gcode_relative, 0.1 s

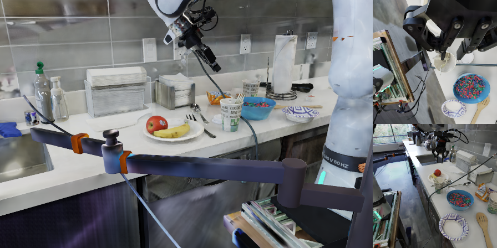R 478 122 240, -24 -59 -77, 96 -24 -11, 32. Camera -457 657 415, 86 -38 -34, -41 -91 0

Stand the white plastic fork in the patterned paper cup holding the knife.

G91 G1 X0.0 Y0.0 Z0.0 A0.0 B0.0 C0.0 S32.4
